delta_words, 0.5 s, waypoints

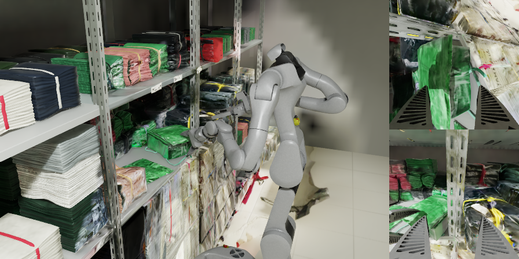R 135 643 2022, -86 35 37, 39 0 92, 119. L -53 782 1898, -48 55 68, 31 83 -46, 110. Camera 870, 0 34 94, 100 0 0

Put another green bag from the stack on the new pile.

L right 13 up 15 near 11 tipaway 20 tipleft 14 close 60
